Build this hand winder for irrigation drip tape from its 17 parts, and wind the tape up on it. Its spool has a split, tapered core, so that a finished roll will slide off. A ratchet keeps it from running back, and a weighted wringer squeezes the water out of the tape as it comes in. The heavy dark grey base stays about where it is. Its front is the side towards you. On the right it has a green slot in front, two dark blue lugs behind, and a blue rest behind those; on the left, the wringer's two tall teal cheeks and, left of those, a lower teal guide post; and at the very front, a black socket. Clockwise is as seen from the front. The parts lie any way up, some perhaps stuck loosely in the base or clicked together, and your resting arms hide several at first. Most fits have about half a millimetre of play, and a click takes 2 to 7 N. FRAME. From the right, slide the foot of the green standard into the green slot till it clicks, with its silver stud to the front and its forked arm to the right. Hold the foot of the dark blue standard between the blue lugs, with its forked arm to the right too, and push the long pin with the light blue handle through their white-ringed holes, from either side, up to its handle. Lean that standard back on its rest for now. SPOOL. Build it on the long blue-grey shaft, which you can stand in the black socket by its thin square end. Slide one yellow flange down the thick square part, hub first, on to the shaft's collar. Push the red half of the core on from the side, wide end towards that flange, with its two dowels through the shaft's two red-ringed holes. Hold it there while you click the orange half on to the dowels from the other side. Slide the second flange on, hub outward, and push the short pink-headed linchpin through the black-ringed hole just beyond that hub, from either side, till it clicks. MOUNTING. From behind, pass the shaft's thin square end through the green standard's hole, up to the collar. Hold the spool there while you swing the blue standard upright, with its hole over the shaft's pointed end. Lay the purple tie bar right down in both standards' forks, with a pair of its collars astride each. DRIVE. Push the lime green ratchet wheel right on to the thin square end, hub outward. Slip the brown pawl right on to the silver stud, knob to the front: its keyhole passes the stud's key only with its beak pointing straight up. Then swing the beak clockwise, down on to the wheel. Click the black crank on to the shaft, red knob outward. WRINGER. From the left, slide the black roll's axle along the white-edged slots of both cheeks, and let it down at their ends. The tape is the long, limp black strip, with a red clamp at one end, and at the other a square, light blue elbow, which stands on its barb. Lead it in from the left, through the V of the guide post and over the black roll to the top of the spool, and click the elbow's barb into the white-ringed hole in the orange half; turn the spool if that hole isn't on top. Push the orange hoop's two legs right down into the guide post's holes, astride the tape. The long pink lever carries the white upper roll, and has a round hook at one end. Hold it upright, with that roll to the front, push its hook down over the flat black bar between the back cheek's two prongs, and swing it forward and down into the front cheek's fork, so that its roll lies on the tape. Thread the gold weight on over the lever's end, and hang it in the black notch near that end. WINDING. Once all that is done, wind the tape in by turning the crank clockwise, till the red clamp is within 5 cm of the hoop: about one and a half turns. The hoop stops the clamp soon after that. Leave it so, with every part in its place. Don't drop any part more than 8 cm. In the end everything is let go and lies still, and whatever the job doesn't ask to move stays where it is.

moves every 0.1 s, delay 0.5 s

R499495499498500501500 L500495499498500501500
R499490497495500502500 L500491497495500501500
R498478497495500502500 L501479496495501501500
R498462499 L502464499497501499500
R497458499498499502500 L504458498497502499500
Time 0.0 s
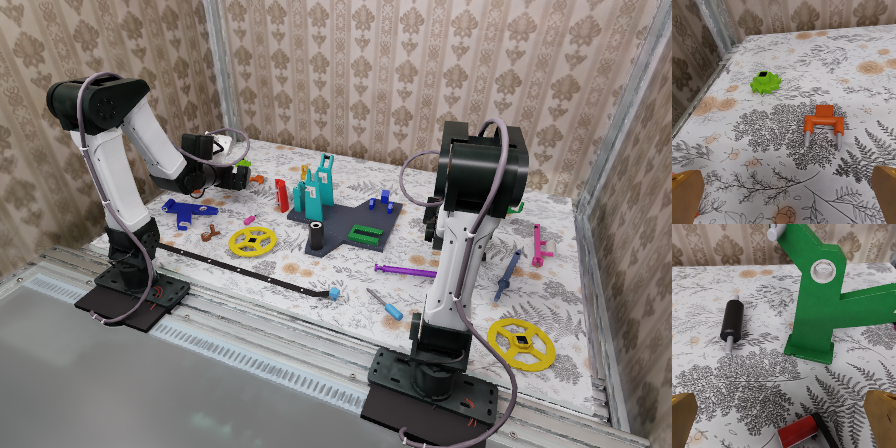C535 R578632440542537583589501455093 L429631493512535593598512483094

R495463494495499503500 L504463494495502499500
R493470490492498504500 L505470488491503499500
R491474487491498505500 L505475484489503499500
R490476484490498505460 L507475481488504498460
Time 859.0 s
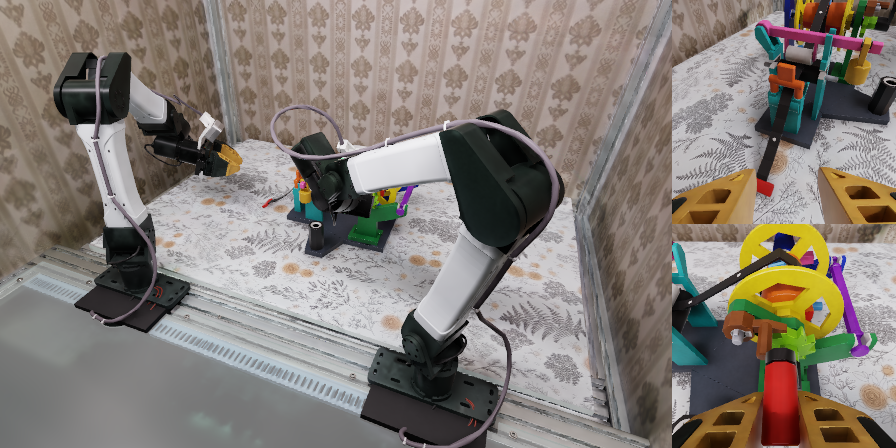C535 R518614428533549581592502462015 L442617473595530505506496400034

R506517501505498505500
R503518502506498505500
R501518503506499506500
R498517505506499505500
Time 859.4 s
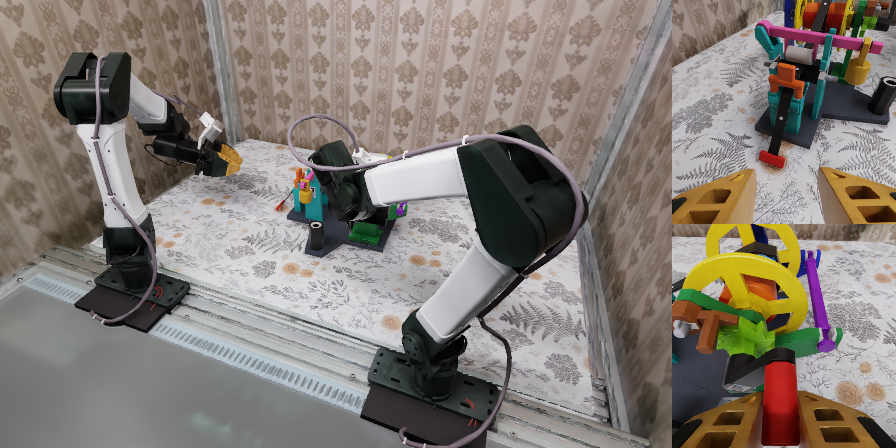C535 R526617425535550579592499460015 L442617473595530505506496400034

R497519505504499504500
R494517506503499504500
R493514506504500504500
R491512506504500504500
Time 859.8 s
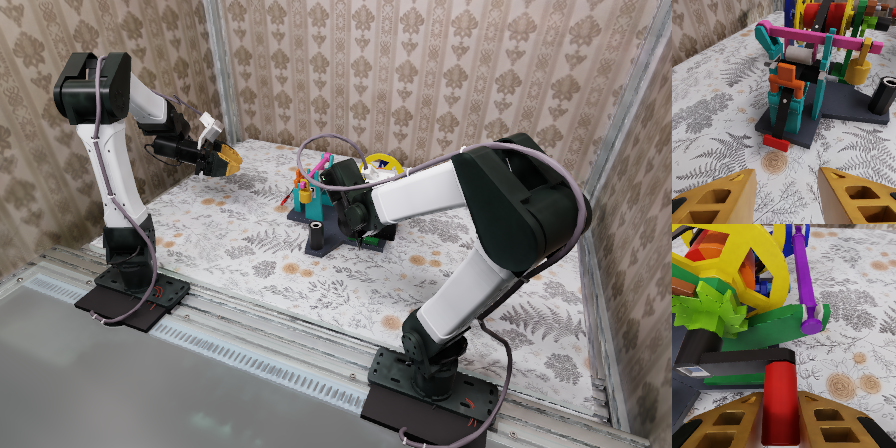C535 R530625423535550579592499460015 L442617473595530505506496400034

R490511505504500504500
R490509505504501504500
R490508505504501504500
R492505504504501504500
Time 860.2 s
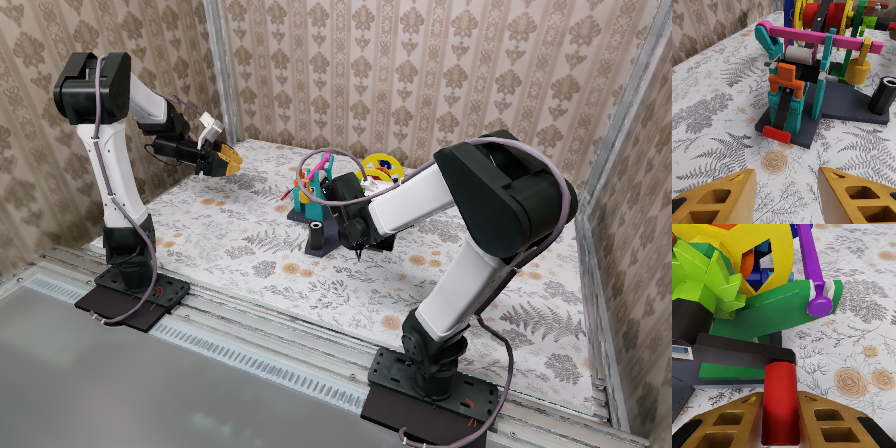C535 R529631424535550580592500460015 L442617473595530505506496400034

R493503503503501504500
R493503503503501503500
R492504503502501503500
R491504503502500503500
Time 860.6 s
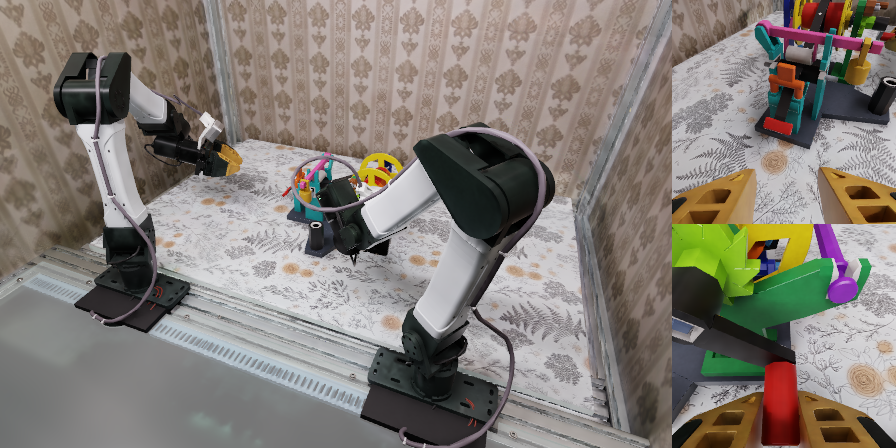C535 R527635425534550580592499461015 L442617473595530505506496400034

R491504502501500503500
R491504502501499503500
R491504501500499503500
R492503501500499503500
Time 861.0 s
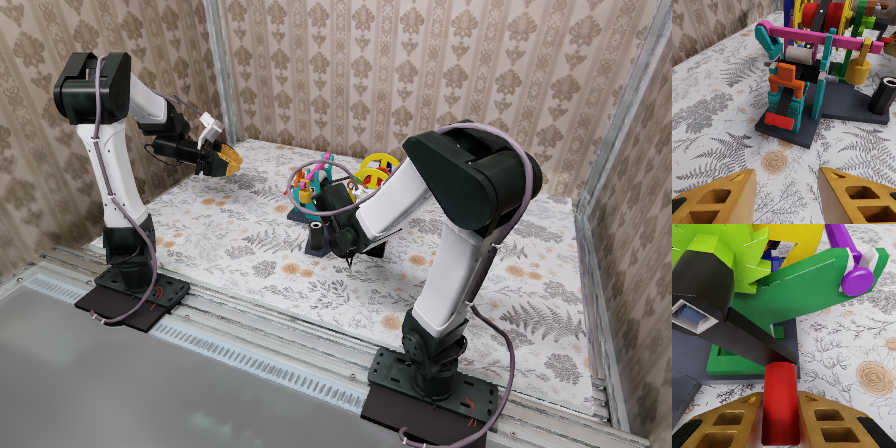C535 R525637426535549580592500460015 L442617473595530505506496400034

R493503500500499504500
R494503500500498503500
R494503500500498503500
R494503500500498503500
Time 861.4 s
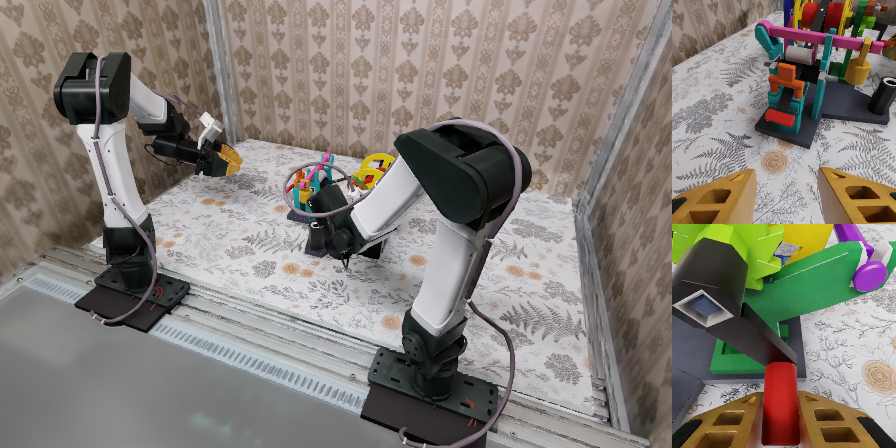C535 R524638427536548580591499460015 L442617473595530505506496400034

R494503500500498503500
R495503500500498503500
R495502500500498503500
R496502500
